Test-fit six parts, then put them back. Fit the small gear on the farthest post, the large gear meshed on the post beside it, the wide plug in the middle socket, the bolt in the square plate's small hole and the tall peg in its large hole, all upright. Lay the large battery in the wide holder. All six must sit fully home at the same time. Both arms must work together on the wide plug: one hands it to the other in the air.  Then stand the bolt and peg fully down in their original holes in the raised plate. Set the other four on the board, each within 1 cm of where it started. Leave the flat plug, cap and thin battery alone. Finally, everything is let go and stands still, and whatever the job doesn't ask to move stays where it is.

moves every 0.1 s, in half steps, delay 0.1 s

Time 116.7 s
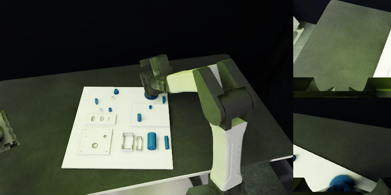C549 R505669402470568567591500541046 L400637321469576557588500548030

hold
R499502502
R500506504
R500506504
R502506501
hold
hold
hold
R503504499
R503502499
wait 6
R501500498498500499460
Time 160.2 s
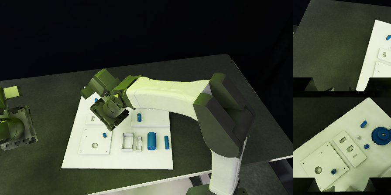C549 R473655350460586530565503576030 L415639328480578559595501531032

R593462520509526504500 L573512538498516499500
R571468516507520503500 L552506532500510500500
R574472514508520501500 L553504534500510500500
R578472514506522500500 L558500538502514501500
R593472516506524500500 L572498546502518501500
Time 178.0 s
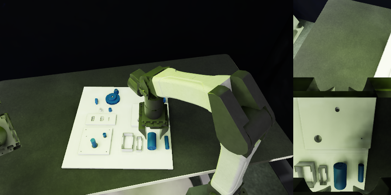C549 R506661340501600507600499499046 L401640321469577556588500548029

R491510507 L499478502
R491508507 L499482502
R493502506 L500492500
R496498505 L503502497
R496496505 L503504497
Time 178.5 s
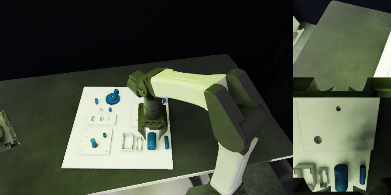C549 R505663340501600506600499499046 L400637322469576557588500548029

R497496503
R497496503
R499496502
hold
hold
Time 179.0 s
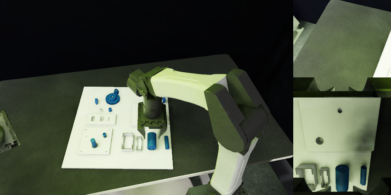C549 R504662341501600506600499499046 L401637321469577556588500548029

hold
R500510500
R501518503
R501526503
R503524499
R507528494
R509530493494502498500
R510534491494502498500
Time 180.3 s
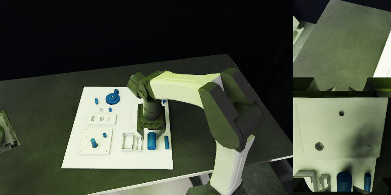C549 R503667343499600508600502499046 L401637321469577556588500548029

R509516488495500496500
R509516488495500496500
R509516488495500496500
R509512488
R507508492
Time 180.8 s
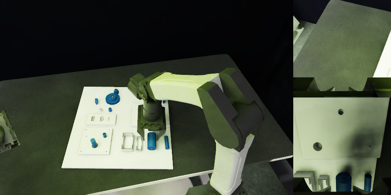C549 R504668342500600506600501499046 L401637321469577556588500548029

R503502497
hold
hold
hold
R500498500500500500460
R500498500500500500460
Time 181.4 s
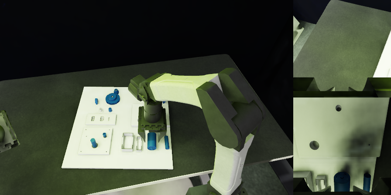C549 R505669341500600506600500499033 L400637321469576556588500548029

R500496500500500500467
R502496501501500498471
R502484501501500498472
R502472501500500500472
R500460500
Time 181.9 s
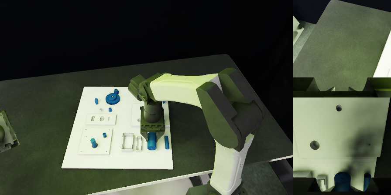C549 R505669341501600505600499499029 L400637321469576557588500548029

R497448503
R483452506501500503490
R473458504499500504490
R446462500490500503490
R425468494482500501490
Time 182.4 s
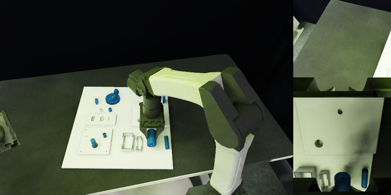C549 R503662343500600504600500499029 L400637321469576557588500548029

R430480487480500501490
R429482478477502499490
R437476475475504499490
R439476480477504499490
R447478481480504501490
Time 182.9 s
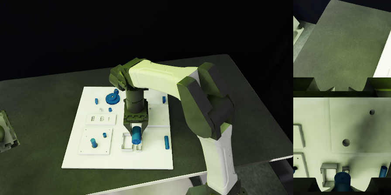C549 R487660343500600493600501501029 L400637321469576557588500548029

R460480477483504500490
R474494483486504497490
R485508490490504498490
R491514494494504498490
R494516498
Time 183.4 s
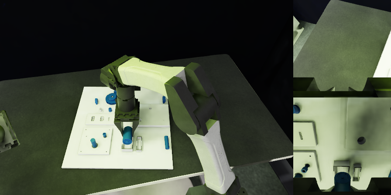C549 R483660342500599486600500500029 L400637321469576556588500548029

R494516500
R496518500
R494518500
R494520500
R495522502
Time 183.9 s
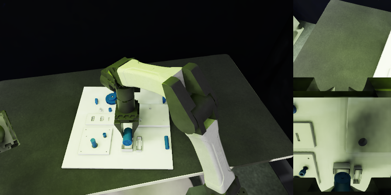C549 R483662342501599486600499500029 L400637321469576556588500548029

R496518500
R496514500
R496508500
R496506499
R496506499
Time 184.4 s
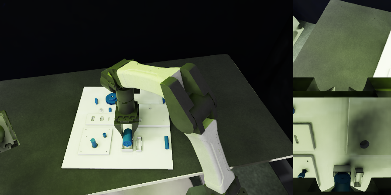C549 R483664342501599486600500500029 L400637321469576556588500548029

R496506499
R498506499
R498504499
hold
hold
hold
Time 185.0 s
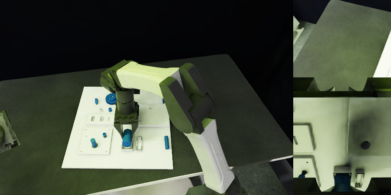C549 R482665342500599485600499499029 L400637321469576556588500548029

hold
R501500503499498502490
R501500507
R501502507
R501504509502496501490
R499506508508496501490
R499508508513496501490
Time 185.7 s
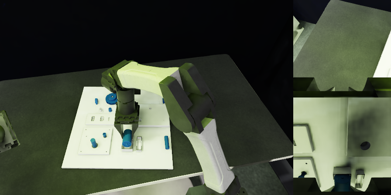C549 R482665342500599484600500498029 L400637321469576556588500548029

R500512506519496501490
R497508507523496501490
R500500511530496501490
R499502513532498500490
R500504511533498498490
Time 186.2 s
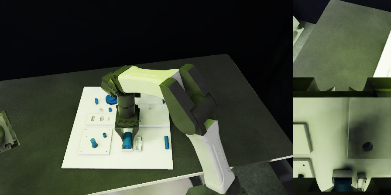C549 R482668341499600491600501499029 L400637321469576556588500548029

R500504511531498497490
R501504509525498497490
R500506506518498499490
R500506506512498498490
R500504506510498497490
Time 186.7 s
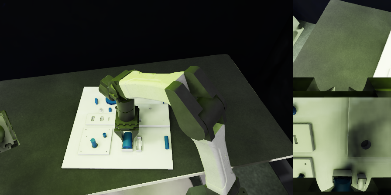C549 R482669341499600501600501500029 L400637321469576556588500548029

R500504506510498497490
R500504506510498497490
R500504506510498497490
R500504506508498497490
R500504506507498499490
R500504506507498499490
R500488506507498499514
R500470506507498499514
R500452504507498499513
R500432506507498499500
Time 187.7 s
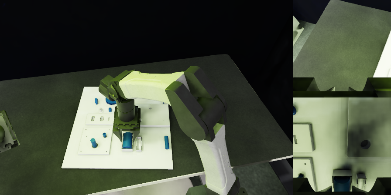C549 R483668341500600501600500500044 L400637321469576556588500548029

R497418507509498499500
R500414506508498501500
R509426506513498501500
R518438509517498500500
R531446525532498500500
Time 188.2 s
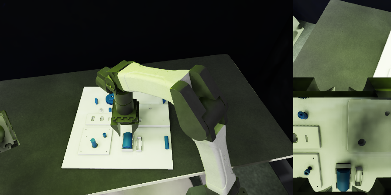C549 R482659343500600503600500500041 L400637321469576556588500548029

R539454542543498500500
R548464553554496500500
R549470567559496502500
R547472577566496503500
R544472584568496503500
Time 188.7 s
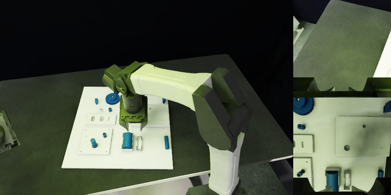C549 R492657347501596526600499501041 L400637321469576556588500548029

R540468589569496504500
R537466590569496504500
R537462590571496505500
R537460590571496505500
R536456588571496505500
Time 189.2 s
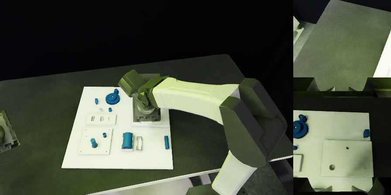C549 R502658358499582557600499503041 L400637321469576556588500548029

R535452589571498505500
R533448589573498506500
R533446589573498506500
R534442587573498506500
R534436587575498506500
